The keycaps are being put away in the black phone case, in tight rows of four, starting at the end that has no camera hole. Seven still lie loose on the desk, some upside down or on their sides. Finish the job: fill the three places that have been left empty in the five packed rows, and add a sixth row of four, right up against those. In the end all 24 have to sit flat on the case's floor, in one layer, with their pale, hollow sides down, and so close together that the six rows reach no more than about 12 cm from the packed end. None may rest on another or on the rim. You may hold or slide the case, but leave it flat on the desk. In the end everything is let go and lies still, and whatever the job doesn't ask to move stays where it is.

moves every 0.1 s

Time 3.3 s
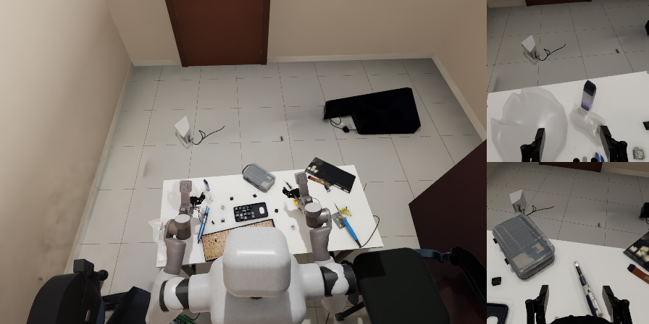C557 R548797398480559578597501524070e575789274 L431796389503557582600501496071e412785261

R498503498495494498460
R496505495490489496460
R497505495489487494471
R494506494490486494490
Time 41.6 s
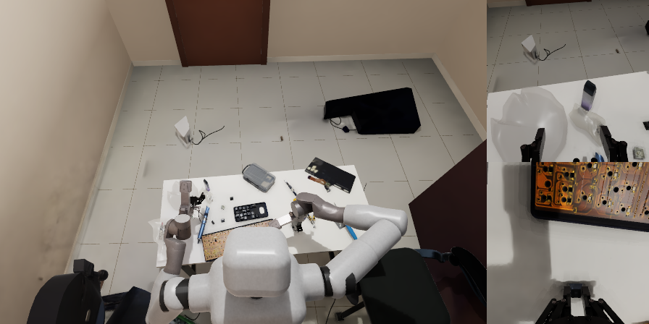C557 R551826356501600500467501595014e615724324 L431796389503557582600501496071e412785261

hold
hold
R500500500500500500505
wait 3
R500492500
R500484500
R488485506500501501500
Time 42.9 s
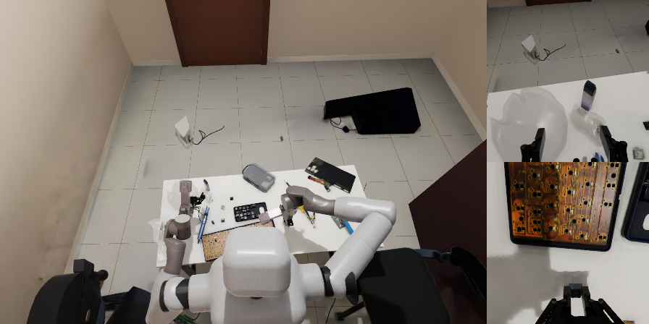C557 R540820361501600500471500596014e608724331 L431796389503557582600501496071e412785261

R466497515500502500500
R466498514500502500500
R466498514500502500500
R466498514500502500500
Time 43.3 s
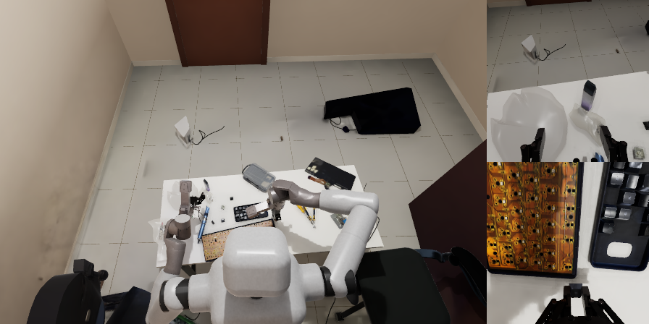C557 R527819367501600500474500597014e597726340 L431796389503557582600501496071e412785261

R465499514500503500500
R465500513
R467503513500502501500
R471505512
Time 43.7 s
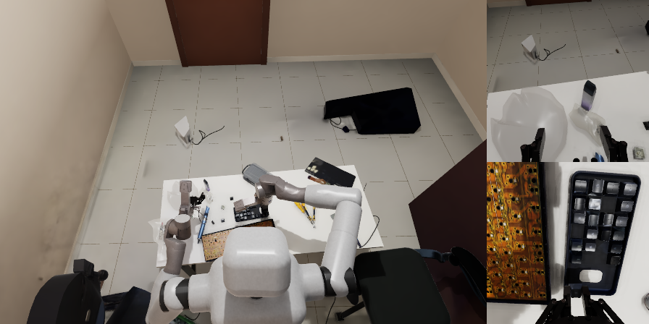C557 R513819373500600500478500598014e584728346 L431796389503557582600501496071e412785261

R475506509499502500500
R479504507
R486503505
R489503504500501500500
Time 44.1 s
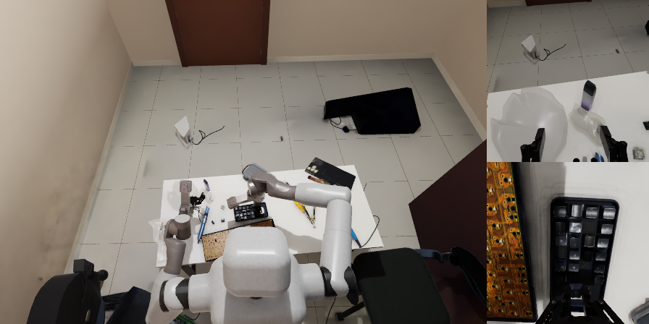C557 R505821377501600500480500598014e575730349 L431796389503557582600501496071e412785261

R490504503
R491503502500502500500
R492503502
R492503502e491496502
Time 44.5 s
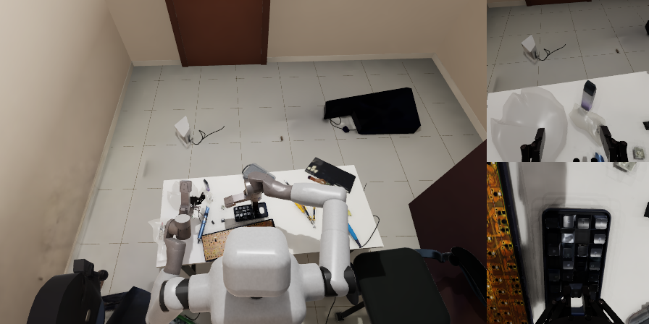C557 R501822378500600499482501598014e572731349 L431796389503557582600501496071e412785261

R493503502e491496502
R495502505500501500500
R496501503
R497501500
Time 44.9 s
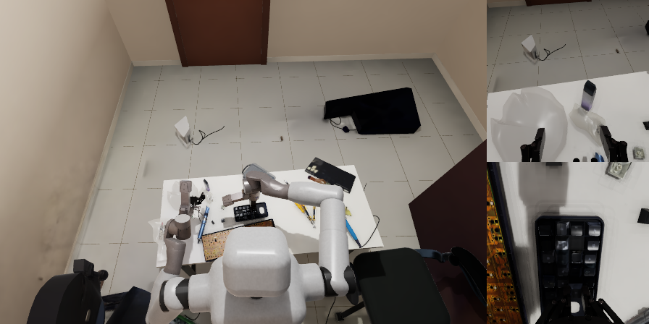C557 R500823380500600500483501599014e569730350 L431796389503557582600501496071e412785261

hold
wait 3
R500502500
R500504500
R500504500
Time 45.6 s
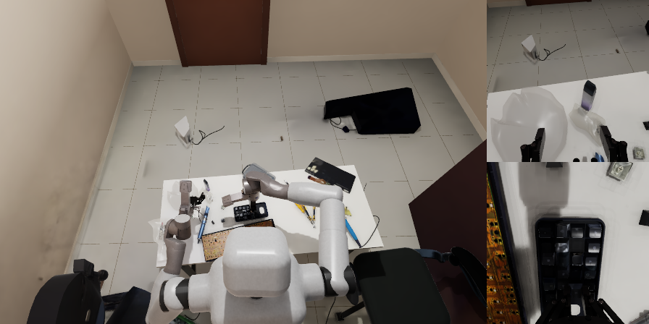C557 R499823379500600499483501599014e569731350 L431796389503557582600501496071e412785261

R500503500
R499503500
R499504500
R499503500
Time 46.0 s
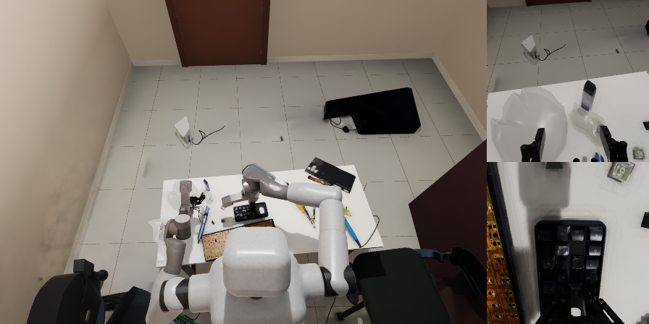C557 R499824379500600499483501599014e568732350 L431796389503557582600501496071e412785261

hold
hold
hold
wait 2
R501500500501500499514
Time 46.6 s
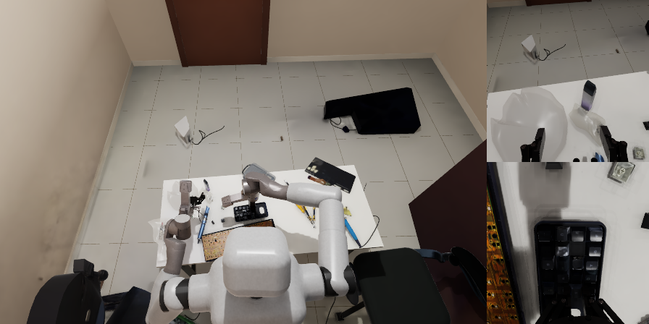C557 R499825379500600499483501599014e568732350 L431796389503557582600501496071e412785261

R501499500501500499507
R500492500
R501485501
R510477502499500505508 L504502501496507500460e476489508
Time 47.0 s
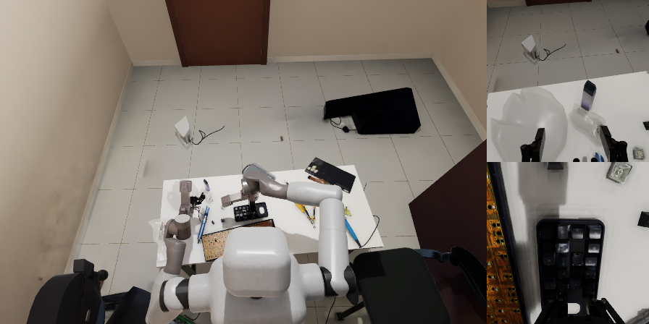C557 R499821379500600499482500598022e570730350 L432797389505558581600500494065e411784262

R520473504498501510508 L507504501492514499460e461480516
R518481505498502508505 L500501502495510501470
R521487504499501507500 L502502503496507502488
R527488502498500508500 L509506503494509502500
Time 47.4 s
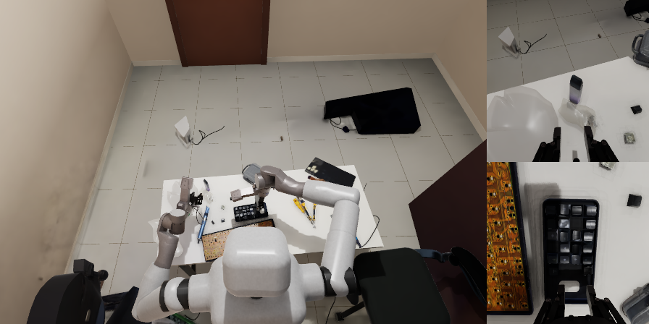C557 R506815380489599498482500598028e582727347 L434798389515564575598500481029e402779266

R533488506498501508500 L510506504493509502500e474481521
R533487507498501508500 L510505504494510502500e472477522
R534487505498501509500 L508506504494510504500
R533487506499501509500 L508506503494509503500
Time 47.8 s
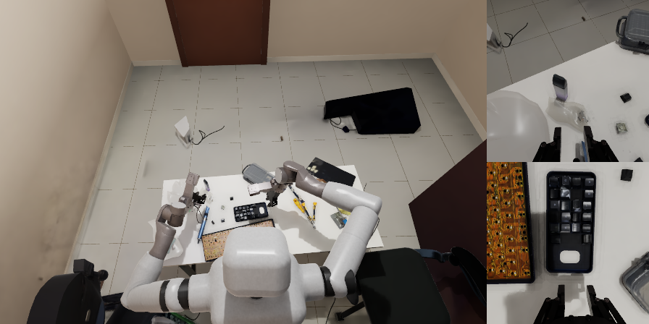C557 R521810383475597495482500598028e599726338 L439801390524573564594500465029e392771276

R533488506498501508500 L510505504494510503500e481476523
R533487506498501508500 L510506504494510503500e479472525
R533487507499502508500 L507505504495510504500
R533487507498502508500 L509505504494510504500
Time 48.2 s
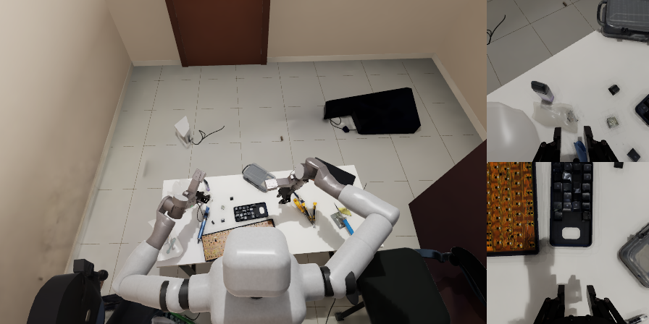C557 R534806384464593493482501598028e609725330 L444804390530579553587499452029e386762285

R534487507498501509500 L509506504494510505500
R533489508499501508500 L510505505495510504500e493478525
R533489507498502508500 L510505504495510504500e493476526
R533488506498502509500 L508505505495510505500
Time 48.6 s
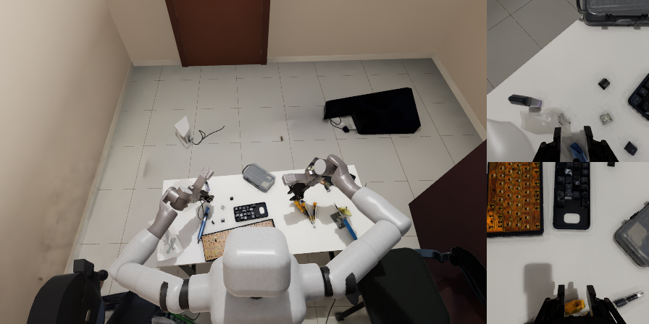C557 R547801386452587491482500598028e615725323 L448807391533585542579500439029e385755295

R533489507498502508500 L509505504495509505500
R530490506498501509500 L512507504494511506500
R527489506498501512500 L516508505493514506500e506473535
R518494504498502507500e502495498 L516508506494515507500e509469538
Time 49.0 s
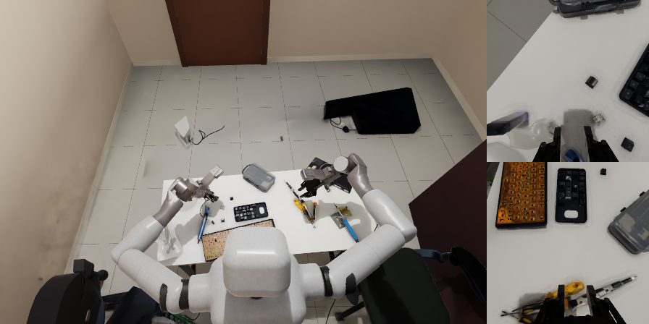C557 R558797388440579489482500598028e618725320 L454810392532590528567499426029e388747307

R507499502e500492501 L513508507494515509500
L515508506494515509500
R498497501 L516507507495515509500
R498498500 L516508506496515510500
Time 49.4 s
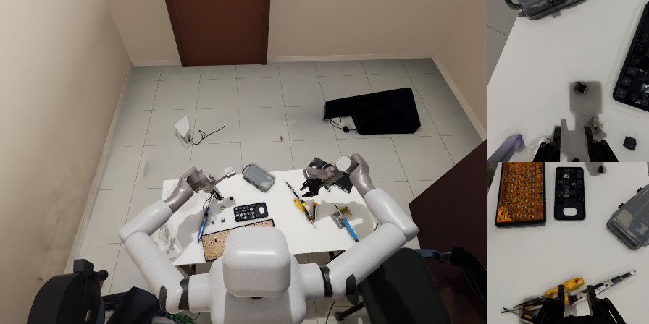C557 R559797389440579489483500599028e618723320 L461814393525596514549500413029e395738321

R499499500 L515509506496515510500
R499499500 L516509505496515510500
Re499492502 L514508505497513510500
Re499491502 L509504504498508506500
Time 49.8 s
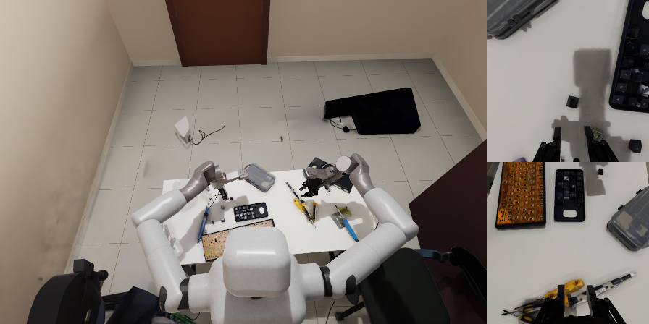C557 R559797389440579489483501599028e618722320 L467817395515599505531500405029e407731331

L508504504499507505500e518487513
L507505504499508505500e520487513
L508504503499508506500
L505504503499506505500
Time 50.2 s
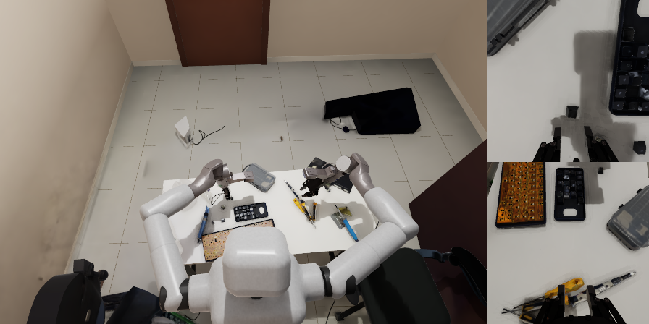C557 R559797389440579489483501599028e618721320 L470819395508600502521500402029e414728336

L505504502499507505500
Re499491502 L504505502499507505500
Re498491503 L505505502500508505500
L504504502500507505500
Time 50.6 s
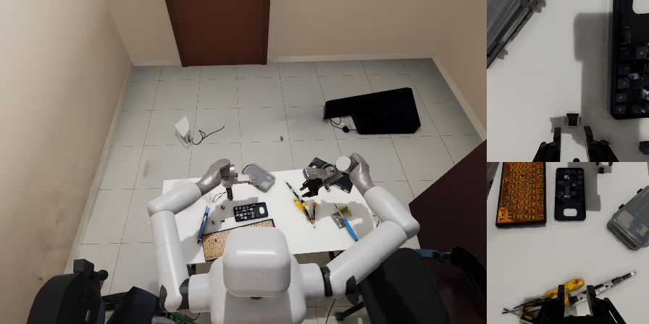C557 R559797389440579489483501599028e617719321 L472821396502600501511500401029e420727338

L502502501499504503500
hold
hold
hold
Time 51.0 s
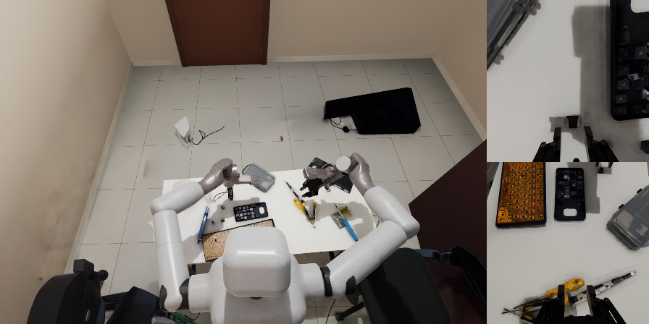C557 R559797389440579489483501599028e617719321 L473822396500600500508500400029e423726339

hold
hold
hold
L500503499
L500506499500501500500
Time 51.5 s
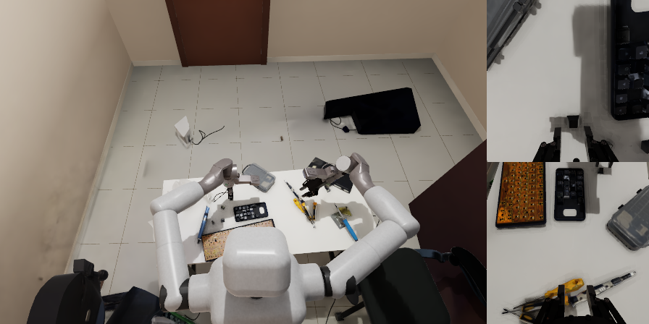C557 R559797389440579489483501599028e617719321 L473822396500600500508500400029e423726339

L501508499
L500508499500501500500
L500508499
L500506499
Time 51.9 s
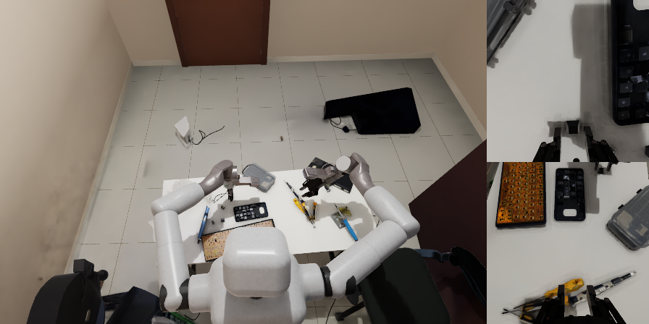C557 R559797389440579489483501599028e617719321 L473825396500600500507500400029e423728339

L500505499
L500504500
L500503500500500500481
L500501500500500500481
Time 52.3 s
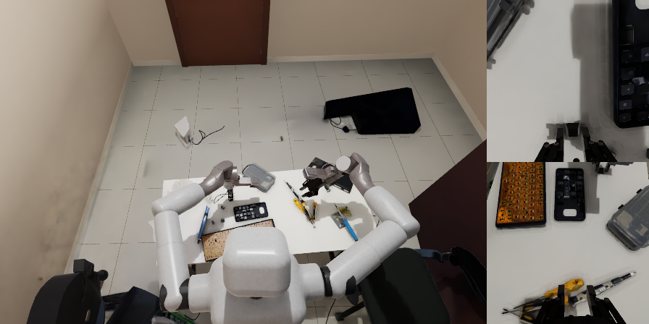C557 R559797389440579489483501599028e617719321 L473826396500600500507500400017e423728339

L500501500500500500488
hold
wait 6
L500492500
L500484500
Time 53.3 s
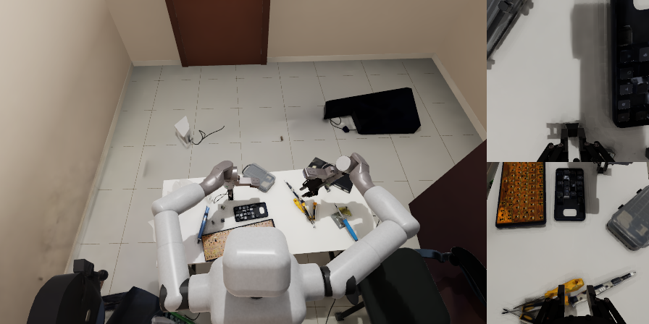C557 R559797389440579489483501599028e617719321 L473826396500600500507500400012e423728339

L508484488501498500500
L517489477501496500500
L521493471499497499500
L514495481
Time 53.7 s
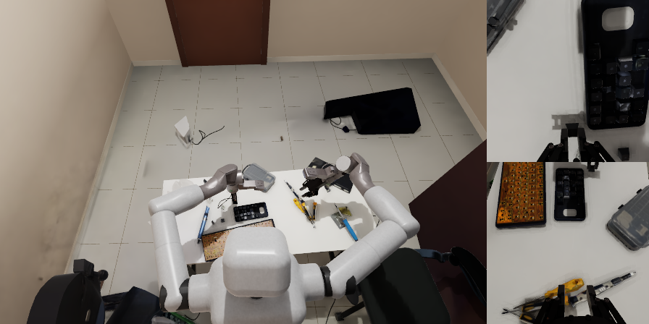C557 R559797389440579489483501599028e617719321 L478821388499600500511500401012e421727338

L510499486500498500500
L509501486
L511502484499499499500
L509501488499498499500
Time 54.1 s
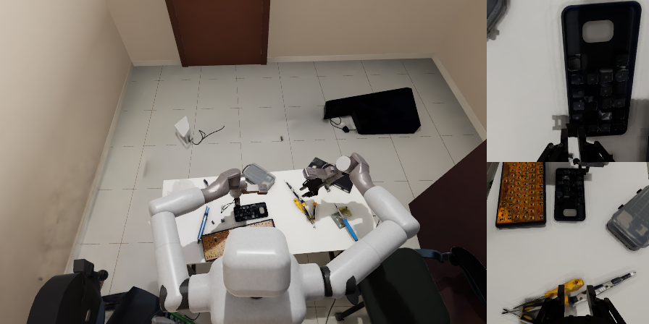C557 R559797389440579489483501599028e617719321 L481821382499600500514500401012e420728338

L506501491e501497501
L506501492e501494501
L503499495501499501500
L504499494
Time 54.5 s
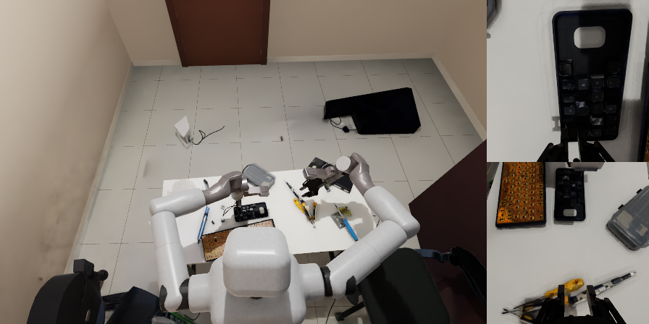C557 R559797389440579489483501599028e617719321 L483822380499600500516501401012e420728338

L505500493
L505501493
L503500496
L501499498e501494501
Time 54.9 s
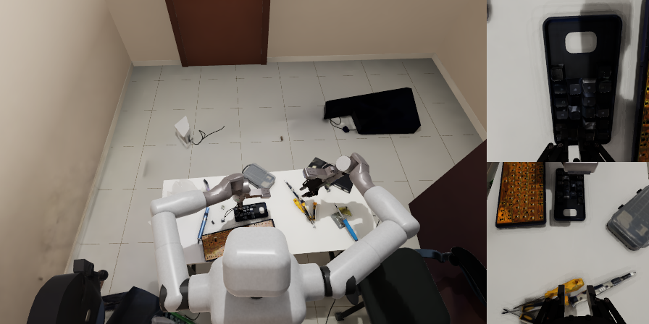C557 R559797389440579489483501599028e617719321 L485822377499600500516500401012e420729338

Le501494501
L499498502
hold
hold
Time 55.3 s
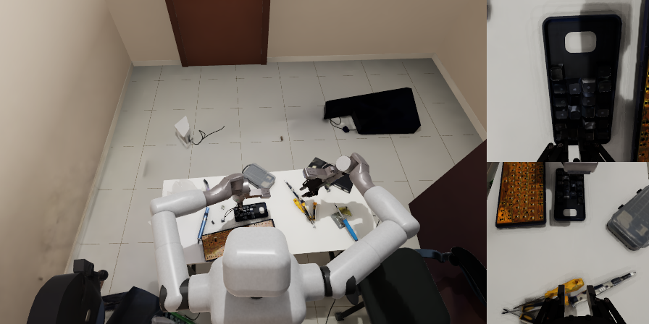C557 R559797389440579489483501599028e617719321 L484822377499600500516500401012e421728338

hold
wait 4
L500501498500499500500
L500503495
L501504495
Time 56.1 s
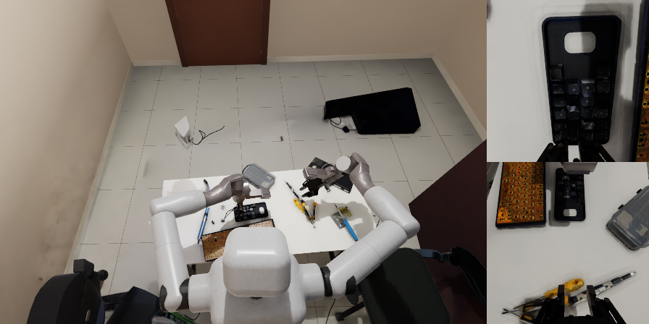C557 R559797389440579489483501599028e617719321 L485822377499600501517501401012e420728338

L500504497
L500503500e502494502
L500504500e503492502
L498504502
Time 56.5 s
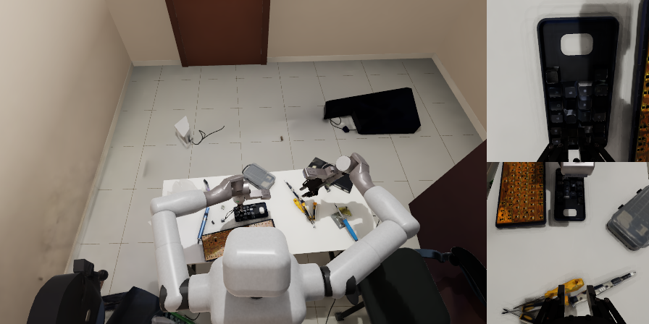C557 R559797389440579489483501599028e617719321 L485824376500600500517500401012e421727338

L499504501
L500502500
hold
hold
hold
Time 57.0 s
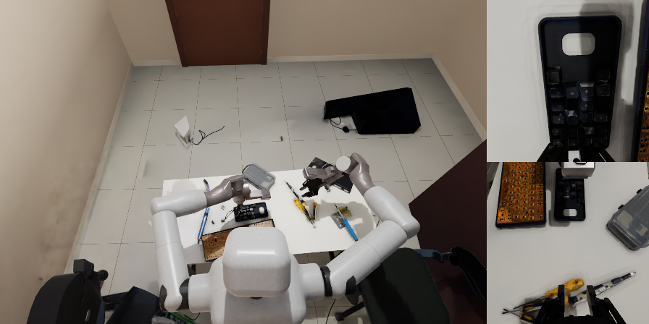C557 R559797389440579489483501599028e617719321 L485824377499600500517500401012e421727338

L500501500500499500507
L500500500500499500507
L500492500500500500505
L500484500e500481502
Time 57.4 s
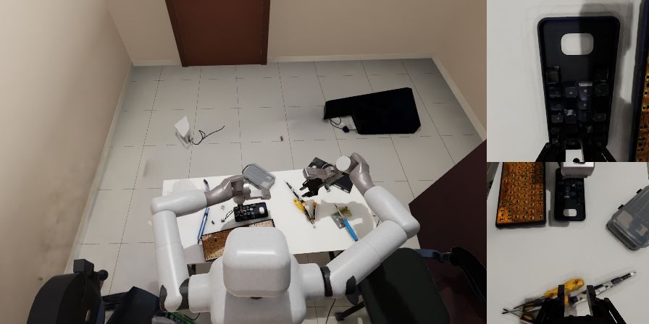C557 R559797389440579489483501599028e617719321 L485823376500600500517500402018e420726338

L492487497500499500510e493482499
L482493496501498501510
L473499488500497500507
L470499485
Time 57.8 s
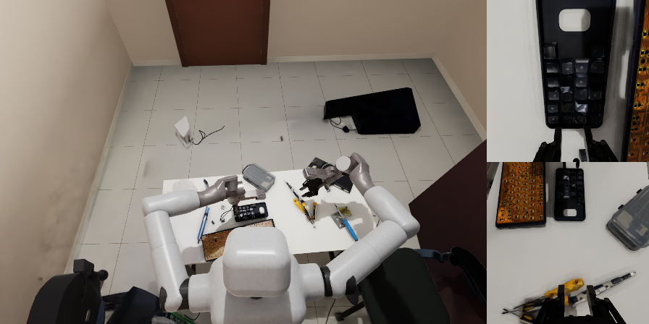C557 R559797389440579489483501599028e617719321 L478820373500600500520500402028e414722336

L478499488e482488492
L482499490500499500500e487486494
L480499492501499501500
L481500492
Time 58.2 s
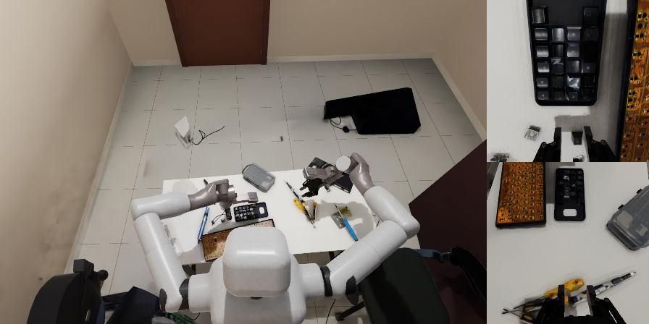C557 R559797389440579489483501599028e617719321 L470820369500600500521500402028e407718333

L486500493500498500500
L490499496e497486497
L492500496e500484499
L490500499
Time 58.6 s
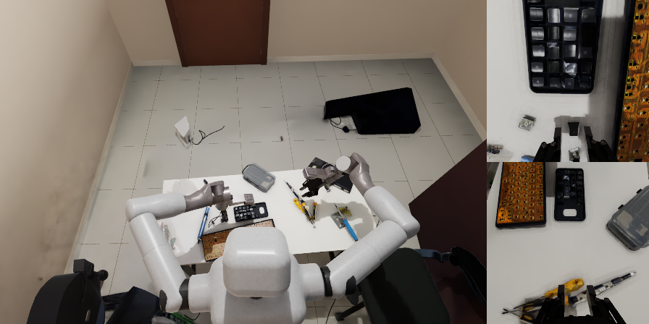C557 R559797389440579489483501599028e617719321 L466821367500600500523500403028e405715331

L492502497
L493502497500499500500
L493502497e501489500
L493502497e503486500
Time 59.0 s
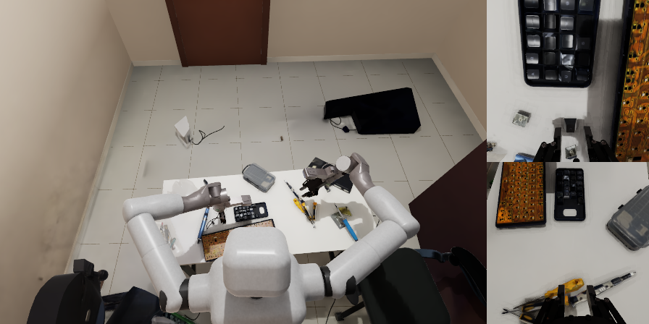C557 R559797389440579489483501599028e617719321 L463822365501600500524499403028e404713330

L494500500
L498499501
hold
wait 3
L500504500500501501500
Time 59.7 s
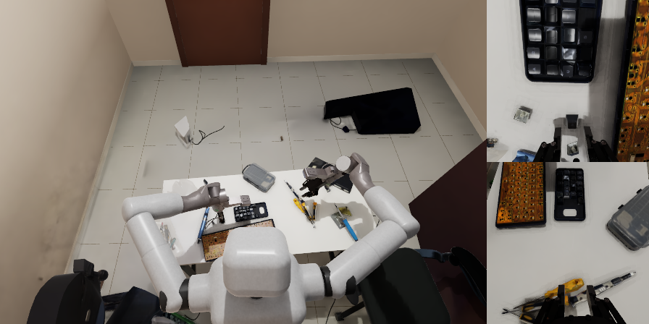C557 R559797389440579489483501599028e617719321 L462822366500600500523500403028e404711331

L499507500500503501500
L499508499500503500500
L498508499
L499508499e505497503
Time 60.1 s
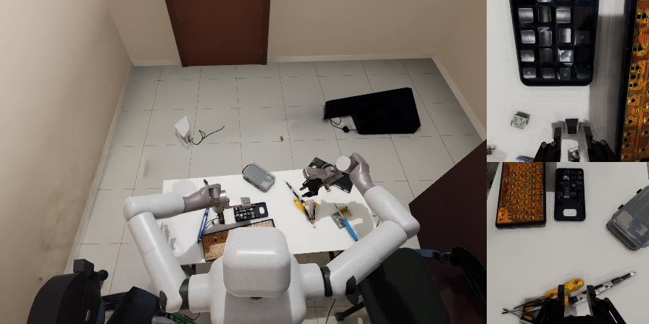C557 R559797389440579489483501599028e617719321 L462825365500600500520500402028e405712331

L499506500e506496503
L498503502
L499503502
L500502501500501500481
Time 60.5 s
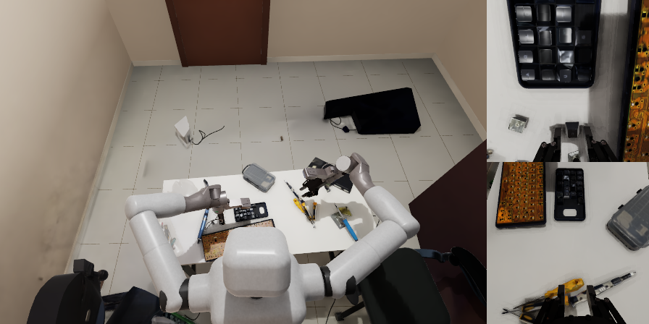C557 R559797389440579489483501599028e617719321 L462826365500600500520500402025e407711332

L500501500500501500481
L499501500500500500488
hold
hold
hold
L499500501500500500505
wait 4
L500492500
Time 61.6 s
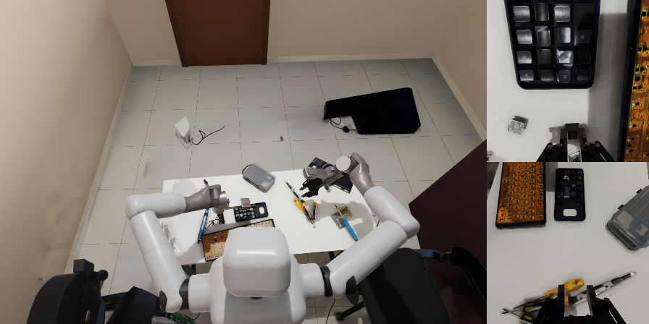C557 R559797389440579489483501599028e617719321 L462826365500600500520500402014e407711332

L500483500
L512484502
L525488504
L535494505
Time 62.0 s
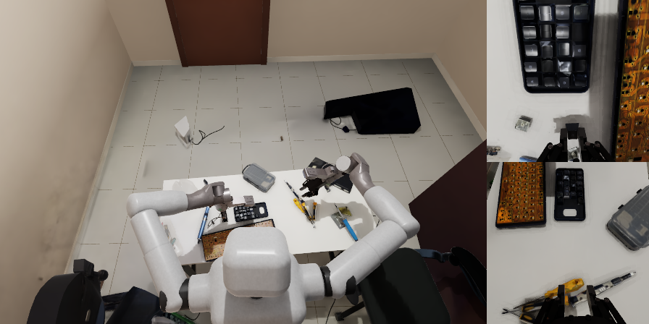C557 R559797389440579489483501599028e617719321 L467821366499600500520500402014e410709333

L537498505501502500500
L537501504e532499514
L535501504e534496513
L529499506
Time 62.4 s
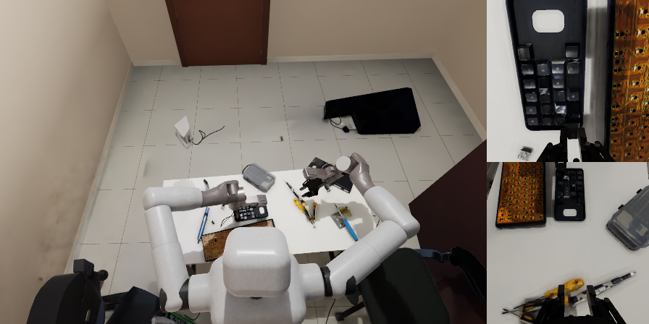C557 R559797389440579489483501599028e617719321 L482821367500600500519500402014e421709338

L525499505
L522500503
L515501502e519494504
L512502501e518493503
